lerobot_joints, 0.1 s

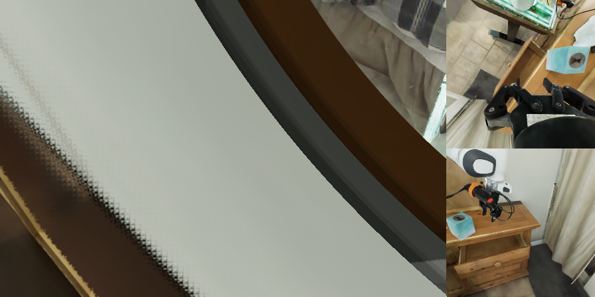R joints 7 -20 -3 -136 9 107 -14, 398 65 197, -15 18 -97, -24 95 22, 64. Camera 92 817 752, 30 -58 -76, -89 -45 0
{"j1.pos": 6.6, "j2.pos": -19.9, "j3.pos": -3.0, "j4.pos": -135.6, "j5.pos": 9.3, "j6.pos": 107.5, "j7.pos": -13.6, "grip.pos": 74}

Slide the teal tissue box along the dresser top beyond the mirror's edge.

{"j1.pos": 8.1, "j2.pos": -29.4, "j3.pos": 0.8, "j4.pos": -144.9, "j5.pos": 9.7, "j6.pos": 111.1, "j7.pos": -8.3, "grip.pos": 60}
